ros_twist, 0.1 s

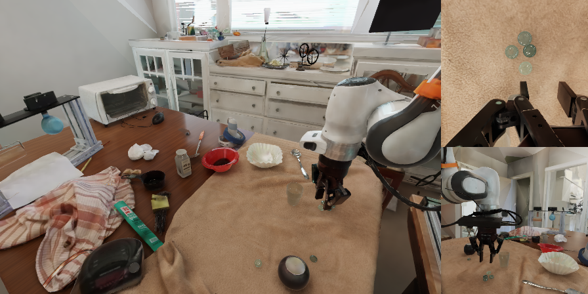R 373 -4 62, -1 0 -100, -65 76 1, 39. Camera 387 525 529, 45 -72 -52, -86 -52 -3

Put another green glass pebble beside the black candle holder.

twist: {linear: {x: -0.007, y: -0.020, z: -0.014}, angular: {x: 0.00, y: 0.00, z: 0.00}}
gripper: {position: 0.040}
